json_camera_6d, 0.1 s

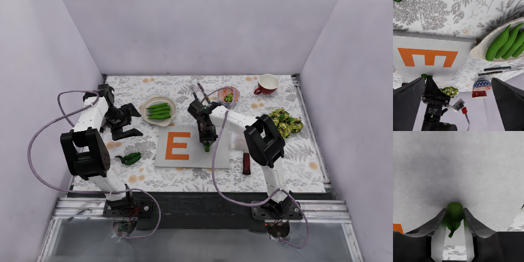R 51 52 1023, 2 33 94, 100 -9 1, 21. L -259 -26 965, 28 39 88, -22 -86 46, 93. Camera 934, -2 -53 -85
{"right": {"position": [0.051, 0.052, 1.023], "rotation": [-0.089, -0.938, 0.335, 0.996, -0.090, 0.011], "gripper": 0.021}, "left": {"position": [-0.259, -0.026, 0.965], "rotation": [-0.934, 0.321, 0.155, -0.221, -0.862, 0.457], "gripper": 0.093}}

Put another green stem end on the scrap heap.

{"right": {"position": [0.049, 0.033, 0.997], "rotation": [-0.087, -0.943, 0.322, 0.996, -0.085, 0.020], "gripper": 0.015}, "left": {"position": [-0.259, -0.026, 0.964], "rotation": [-0.934, 0.321, 0.157, -0.220, -0.862, 0.456], "gripper": 0.093}}
